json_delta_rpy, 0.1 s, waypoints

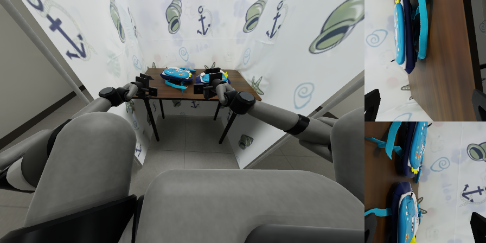R 586 -54 184, 91 37 -20, 19 7 98, 89. L 640 251 121, 82 -41 -40, -36 18 -92, 89. Base. Camera 62 62 426, 69 0 -72, 1 -100 0

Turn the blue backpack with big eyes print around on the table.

{"right": {"position": {"x": -0.8, "y": 0.8, "z": 0.0}, "rotation": {"roll": 0.1, "pitch": 0.5, "yaw": 0.3}}, "left": {"position": {"x": -0.6, "y": 0.6, "z": -0.4}, "rotation": {"roll": -0.1, "pitch": -0.1, "yaw": 0.1}}, "base": {"forward": 15.1, "left": 0.7, "turn_left": -0.6}}
